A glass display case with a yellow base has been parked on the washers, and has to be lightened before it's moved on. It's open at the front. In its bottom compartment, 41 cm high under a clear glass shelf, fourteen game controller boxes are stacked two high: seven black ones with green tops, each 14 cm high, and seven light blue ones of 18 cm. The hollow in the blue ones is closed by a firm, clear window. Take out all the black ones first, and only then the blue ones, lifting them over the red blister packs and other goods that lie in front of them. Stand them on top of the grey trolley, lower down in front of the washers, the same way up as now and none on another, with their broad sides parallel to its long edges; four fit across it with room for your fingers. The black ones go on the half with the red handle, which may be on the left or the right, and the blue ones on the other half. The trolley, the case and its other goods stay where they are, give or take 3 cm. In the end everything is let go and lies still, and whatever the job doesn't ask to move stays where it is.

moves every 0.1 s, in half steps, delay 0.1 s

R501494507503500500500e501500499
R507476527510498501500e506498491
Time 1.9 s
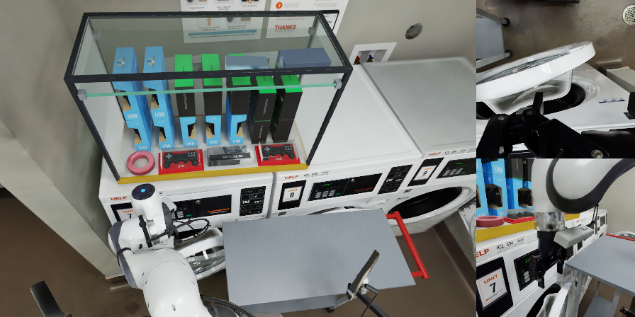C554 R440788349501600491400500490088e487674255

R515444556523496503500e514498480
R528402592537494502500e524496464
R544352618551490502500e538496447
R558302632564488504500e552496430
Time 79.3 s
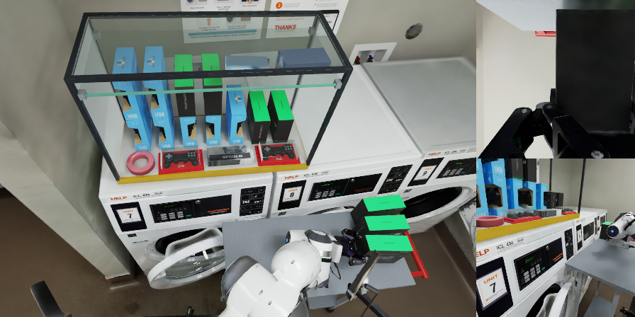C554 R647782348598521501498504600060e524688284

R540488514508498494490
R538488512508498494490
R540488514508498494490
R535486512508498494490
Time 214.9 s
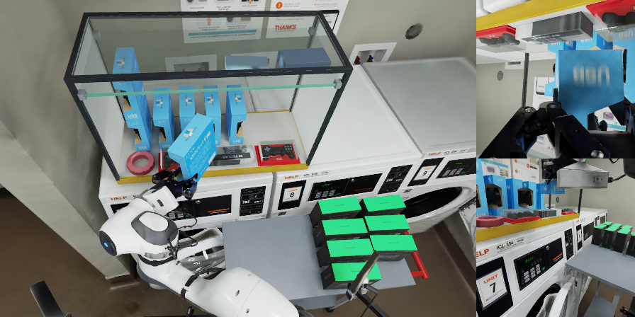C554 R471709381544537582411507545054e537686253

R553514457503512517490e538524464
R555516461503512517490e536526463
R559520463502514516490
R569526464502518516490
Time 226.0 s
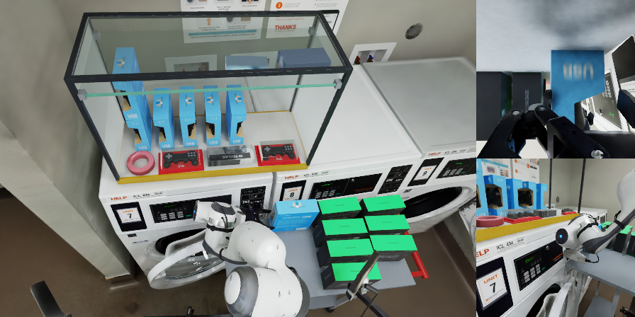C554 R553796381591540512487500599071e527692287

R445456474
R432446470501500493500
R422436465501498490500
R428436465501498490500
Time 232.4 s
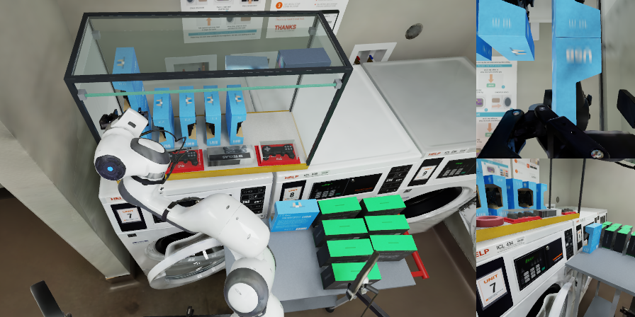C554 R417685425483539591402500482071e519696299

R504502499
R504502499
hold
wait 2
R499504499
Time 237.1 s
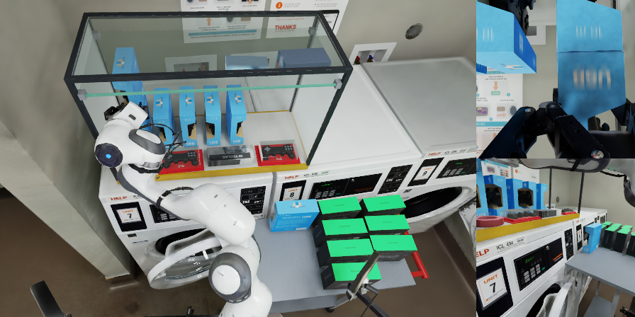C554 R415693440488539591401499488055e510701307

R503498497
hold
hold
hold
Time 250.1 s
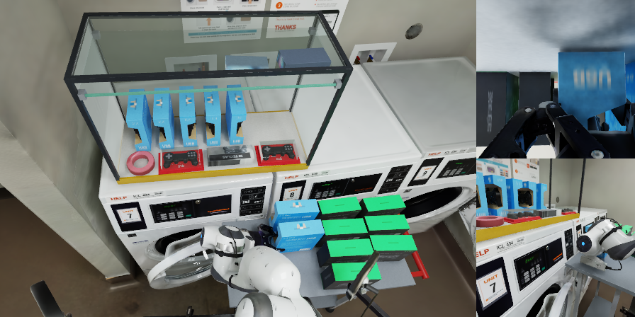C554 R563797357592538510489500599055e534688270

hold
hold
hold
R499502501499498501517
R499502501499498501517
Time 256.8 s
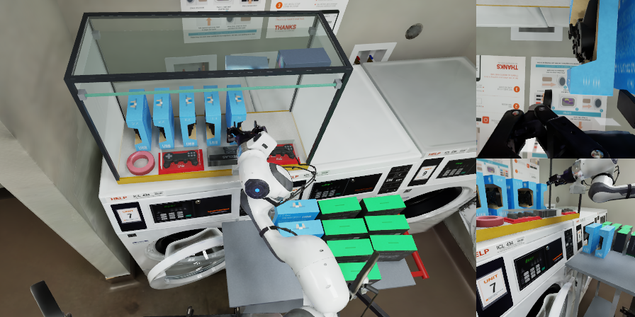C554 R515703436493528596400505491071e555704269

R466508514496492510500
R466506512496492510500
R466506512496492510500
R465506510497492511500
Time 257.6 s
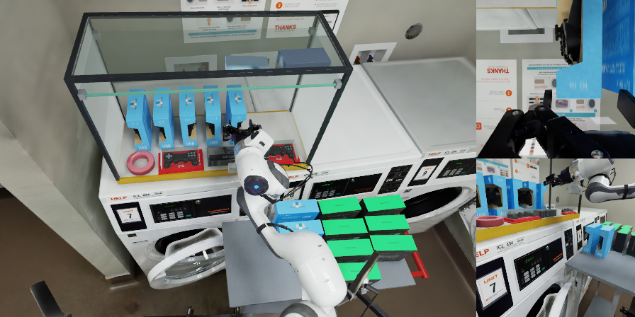C554 R510704438488529595401500488071e555706272

R506498497
R504496496
R501496496
R500496497
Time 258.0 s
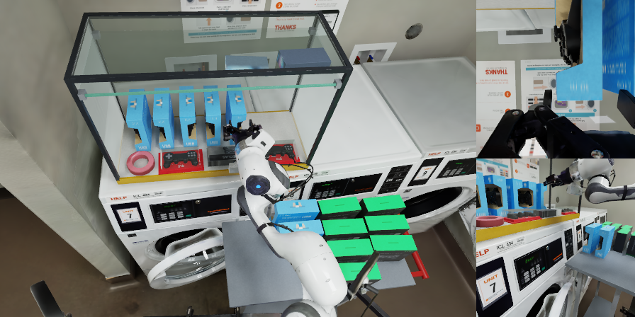C554 R511705438487529595401499487071e556708273

R500498497
R500498497
hold
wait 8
R500506506499500499514
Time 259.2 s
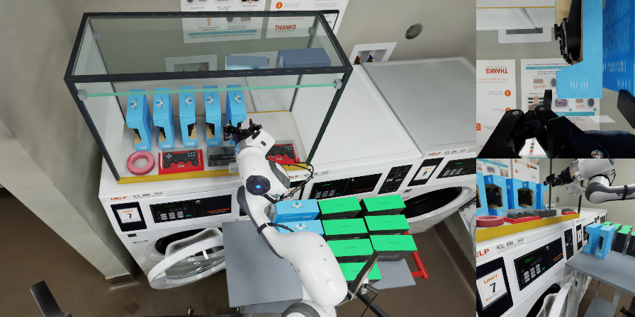C554 R511704438487529595401499487071e556708273

R500510514499500499514
R500512520499500499514
R500514525
R497510531
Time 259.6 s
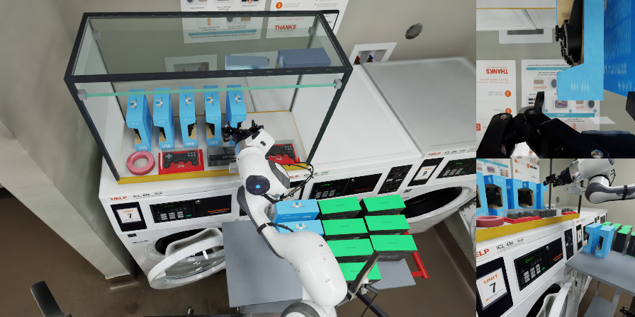C554 R511705438488529595401500487085e556707273

R497506534
R498502537
R498502537
R498502537
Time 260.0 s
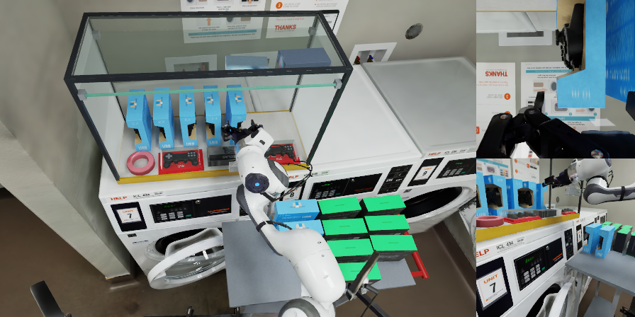C554 R511707440488530595401500487085e555708275

R496502535
R496504538
R496504541
R496506544
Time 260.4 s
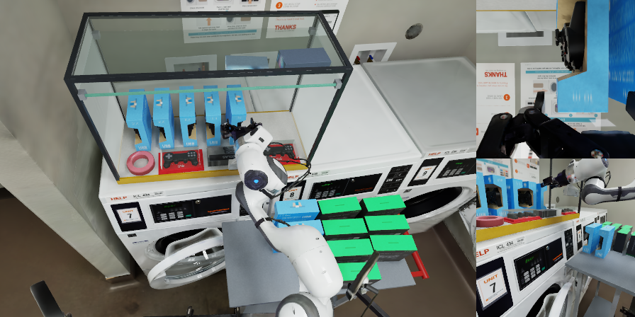C554 R510707443488530595401500487085e554708278

R496506544
R496506541
R496506538
R498506537
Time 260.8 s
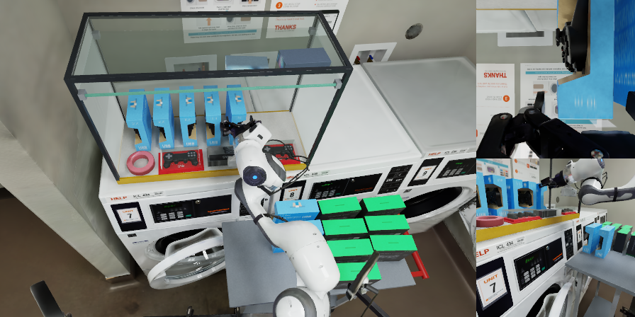C554 R510708447488530595401501488085e553709281

R497508534
R499508533
R496508533
R497508528503496503486
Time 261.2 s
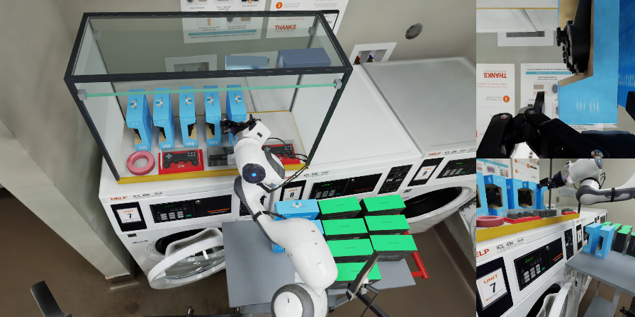C554 R510709449489530595401501488085e552709283

R496506524503496503486
R496506521503496503486
R496506518
R496506518
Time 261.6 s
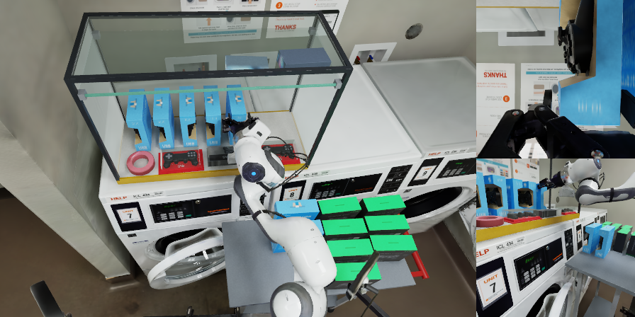C554 R510709450489530595401502488071e551710284

R496506518
R496506518
R494506514
R497502509
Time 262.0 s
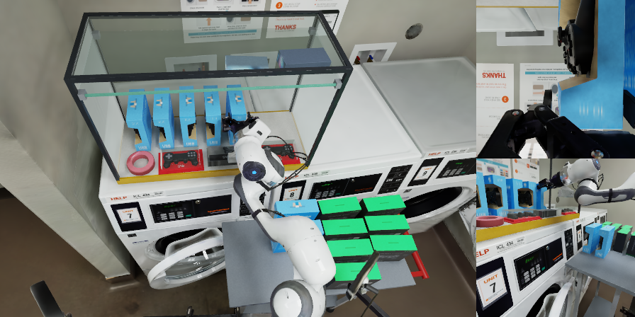C554 R509709452488530595401501487071e552711286

hold
R501494499
R501492496501502499460
R500492494500502497460
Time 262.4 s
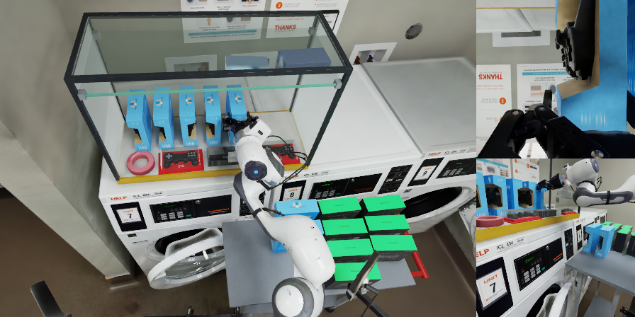C554 R509710453486529595401499486071e552714288

R500494494499502499460
R500498494499502499460
R501498496499502499460
R501498496499502499460
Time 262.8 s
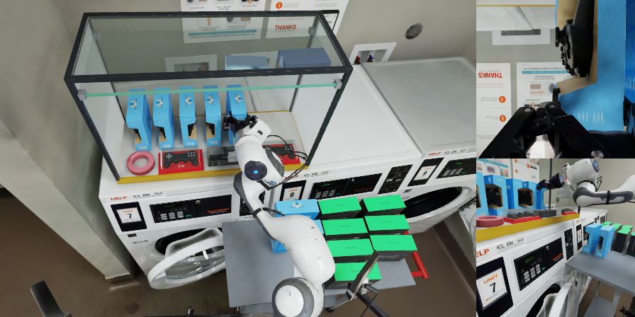C554 R509710453486529595401500486055e552714288

R501498496499502499460
R501498496
R501498496
R500498494
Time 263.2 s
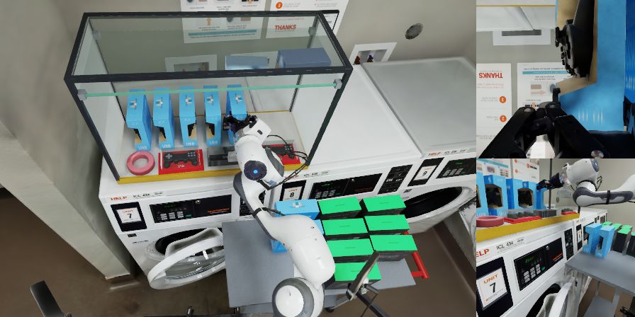C554 R509710453487529595401500486055e552714288

R500498494
R501500496
R501500496
hold
hold
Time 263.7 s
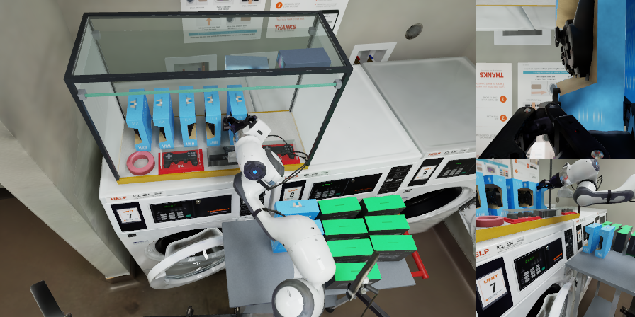C554 R509709453487529595401501486055e552713287

hold
hold
hold
hold
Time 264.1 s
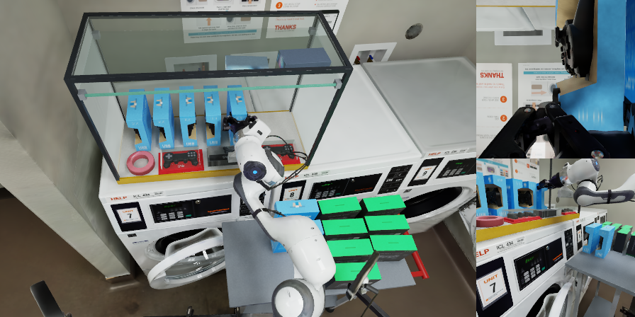C554 R509709452487530595401501487055e552713287

hold
R499490501
R499478501
R499460501
R501444501
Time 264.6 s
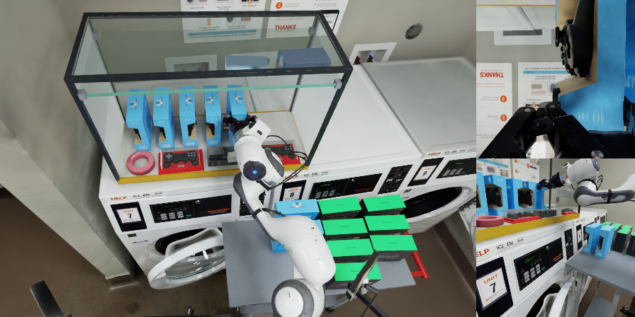C554 R509709452487529595401500487055e552713287

R504430501
R507422501
R510434487
R512446470
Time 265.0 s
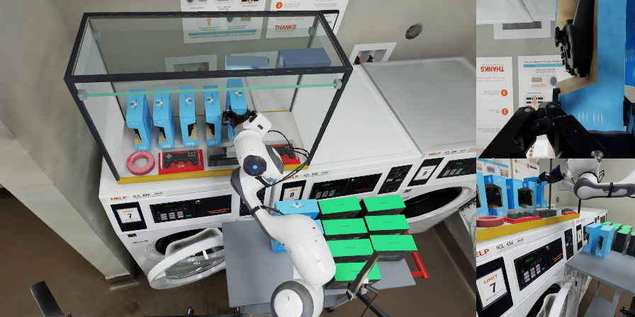C554 R508699451488529595401499487055e551711286

R515466445
R518482422
R516494421
R515500411497500497490
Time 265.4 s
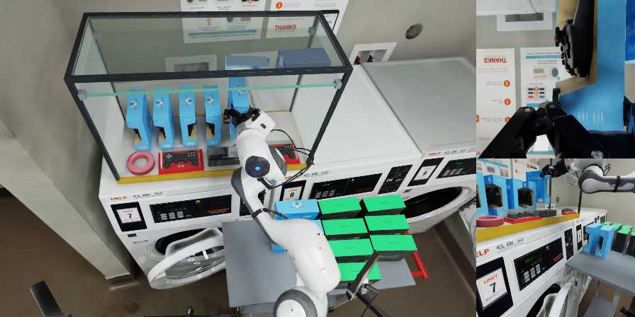C554 R510692444488528595401500488055e553708280

R513500407496502499490e516472404
R510498401496504501490
R508498421
R511494421499508501490
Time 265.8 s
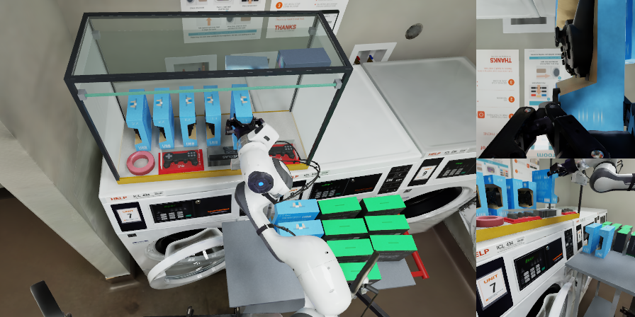C554 R512692431490529595401501489055e556705267

R513492418499510501490
R516486409499514501490
R516486426500512500490
R522484423500520500490
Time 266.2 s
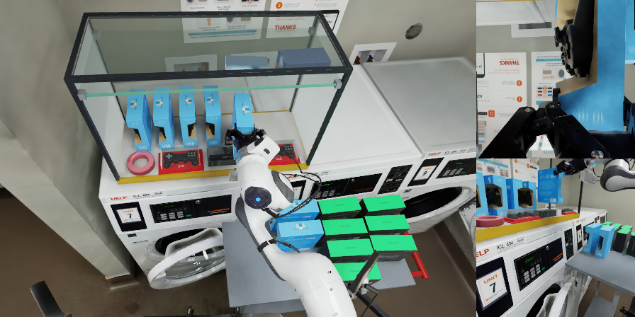C554 R513691419494530595400500494055e555702255

R525480421500526500490
R525476421501528499490
R527472412503536497490
R532472408503542497490
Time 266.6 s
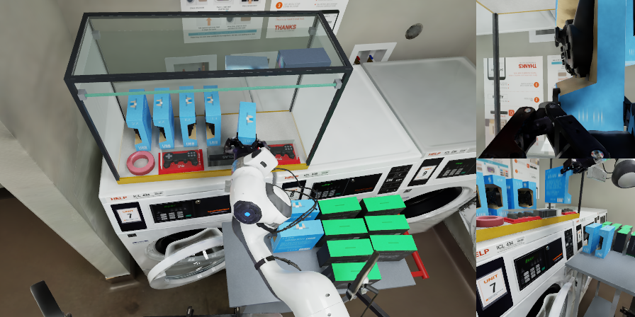C554 R515690408505532595400499505055e553699242

R530474429504536499490
R529476428506540497490
R533478426507544496490
R535484416507550496490
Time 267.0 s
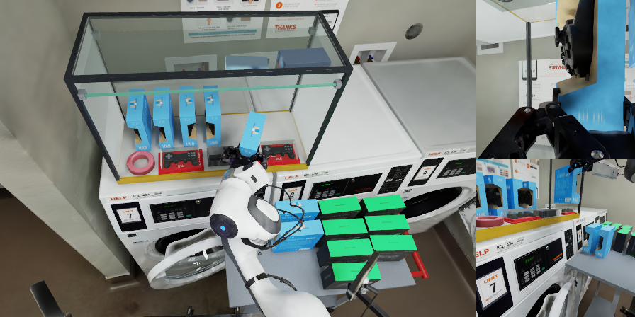C554 R519690395527533591404500528055e546695230

R533488406510554496490
R533494404510552496490
R533500404511552494490
R528496429508538494490e459492457
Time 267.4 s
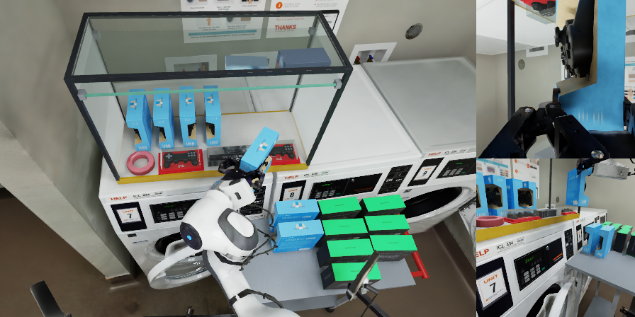C554 R521692382548531582414501551055e539692222

R528500429508536494490
R528504426508536497490
R525502432507534499490
R522508423507534499490
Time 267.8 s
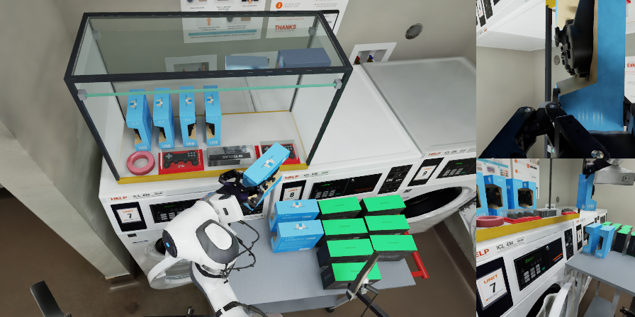C554 R524697372565527571426502567055e533691217

R522512421507536499490
R523510422506534500490
R526514419504534499490
R527514418504534499490
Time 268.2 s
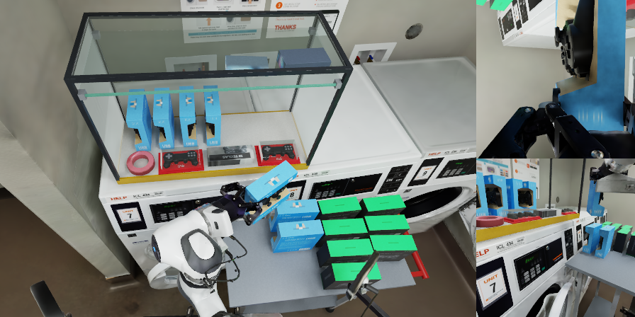C554 R527702360577524559439502579055e529690214

R529516416506536497490
R530518415506536497490
R532522416506534497490
R533524415504534499490
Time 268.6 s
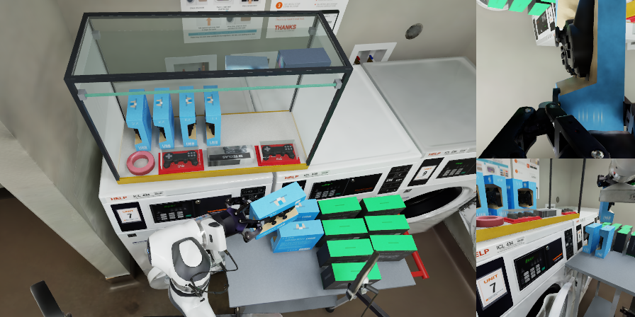C554 R531708348587521544455502589055e525690211

R525512438504526499490
R526516439503524500490
R529522439503526500490
R535530430503528500490
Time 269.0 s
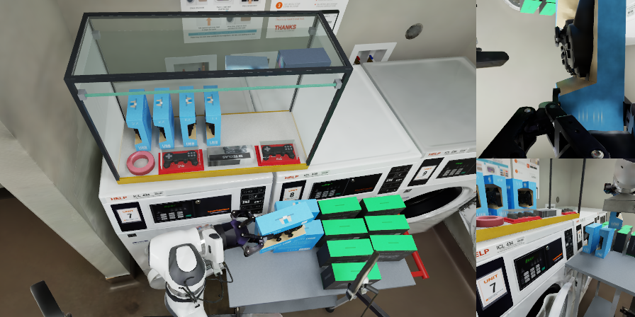C554 R535714338593519531468502595055e522689209

R525518449503522500490
R525528457503518503490
R529540464501518504490
R528540469501516504490
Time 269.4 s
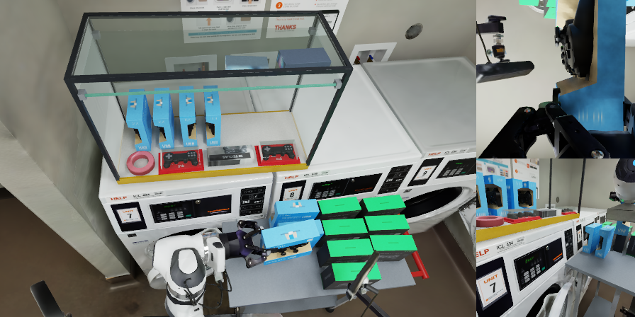C554 R540721331596518521479501598055e520689208

R532552481500514506490
R535560493500512508490
R537570502502510510490
R527550507502506510490
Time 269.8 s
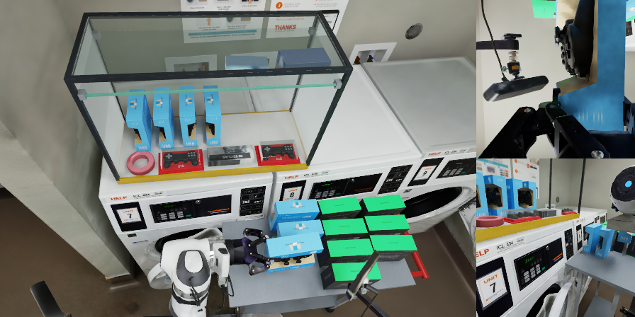C554 R545732327597520514486501599055e519688210

R528550514500504508490
R531550520501502507490
R537558525503500508490
R544562529503500506490
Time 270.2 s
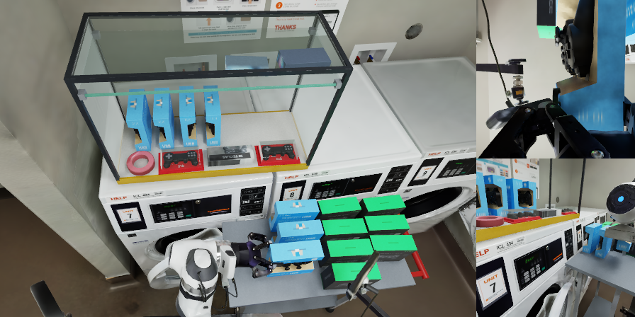C554 R549745327596525510489501599055e518685214

R547560532503498506490
R537536528
R534526528
R533518529503498500490
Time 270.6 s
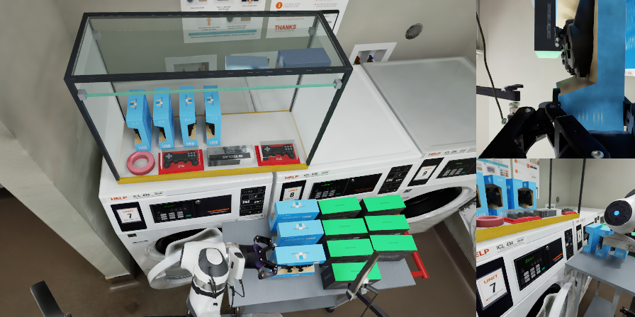C554 R555755329595528510490501599055e517683218

R529512528
R529508528
R527504529
R524498529503496500490
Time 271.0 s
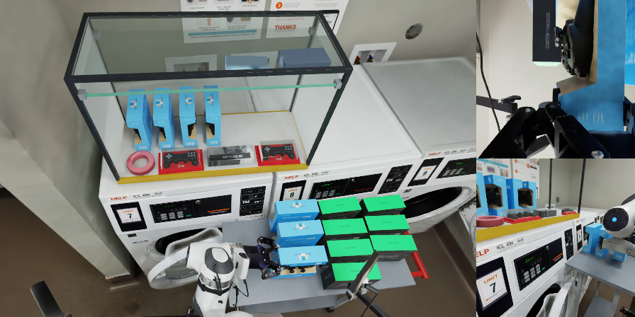C554 R558761330595529509490502599055e516681222

R523494528
R523490528
R521488529
R521486529
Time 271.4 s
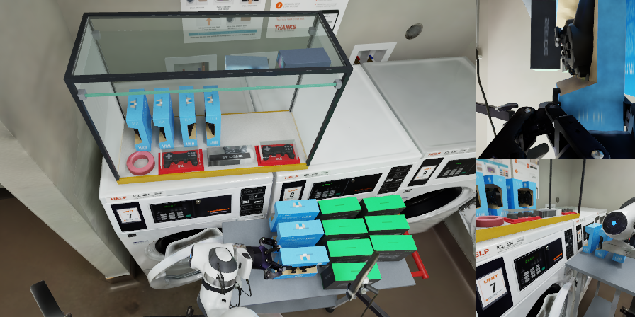C554 R560764331595530509490502599055e515680224

R523486531
R519482530
R516478530
R512474528
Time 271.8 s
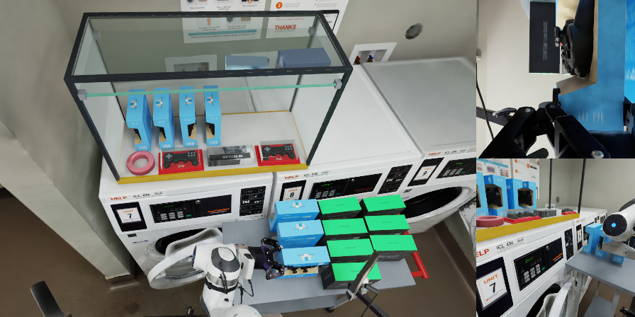C554 R562766331595530509489502599055e515680225

R510472527
R510472527
R510472527
R509476523
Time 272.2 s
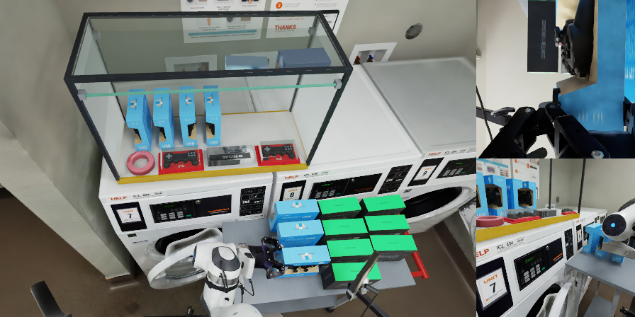C554 R563765332595529510489501599055e514679226

R506484514
R501492507
hold
hold
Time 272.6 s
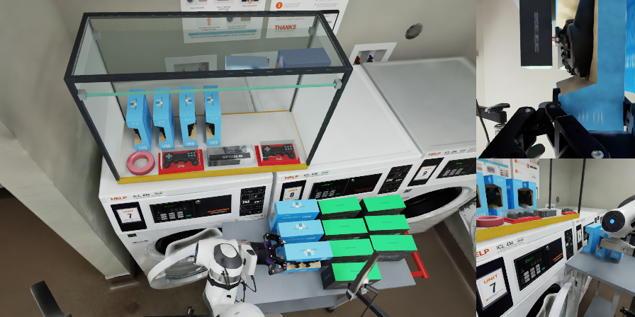C554 R564762335595529511489499599055e515680226

hold
hold
hold
hold
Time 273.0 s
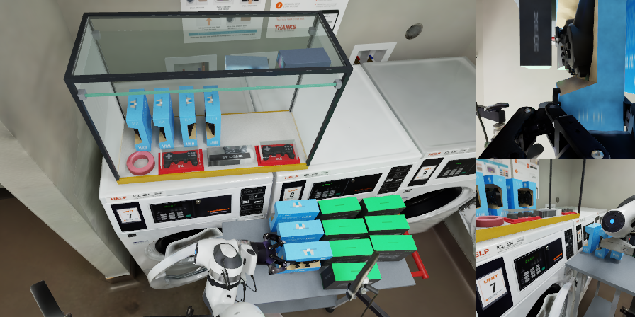C554 R564762335595529511488500599055e515680226

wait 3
R500510497
R501518496
R501518499
R501522499
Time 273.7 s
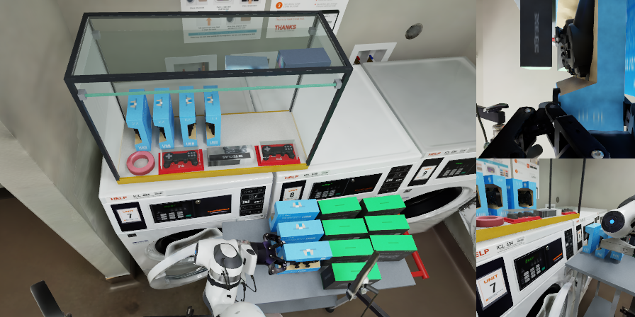C554 R564763335595529511488501599055e515679227

R500524500
R499526499
R499522499
R499524499
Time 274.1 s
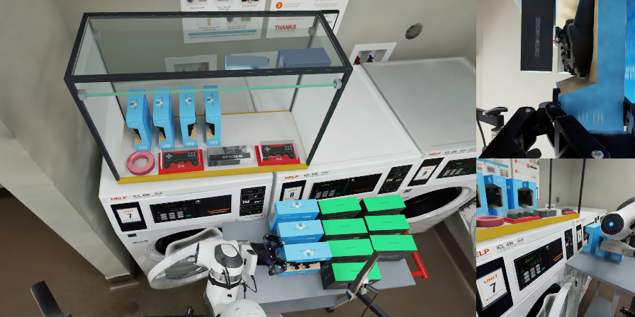C554 R564765335595529511488503599055e515679228

R499524499506502500490
R499520499506502500490
R499516499506502500490
R499512499506500500490
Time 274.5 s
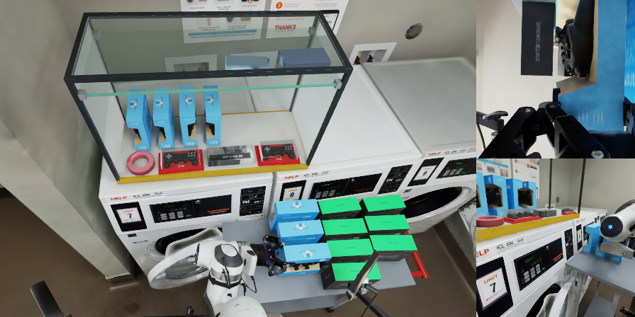C554 R564768335595529510488503599055e514678230

R499508499507500501490
R499506499
R499504496
R500502497
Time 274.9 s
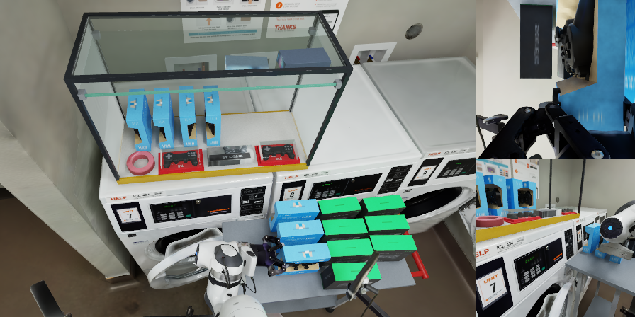C554 R564769335595529511489501599055e514678231

hold
hold
hold
R500500497500500500516
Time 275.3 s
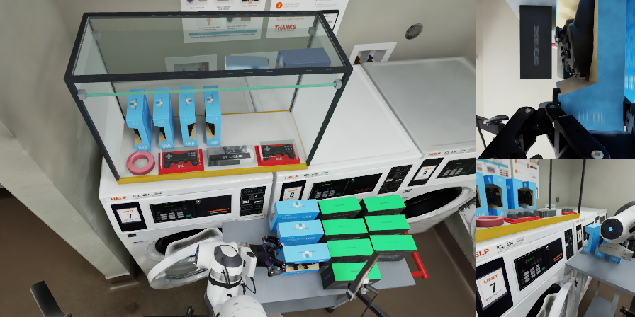C554 R564769335595529511488500599055e514678231

R500500497500500500516
R500500497500500500516
R500500497500500500513
R499502496
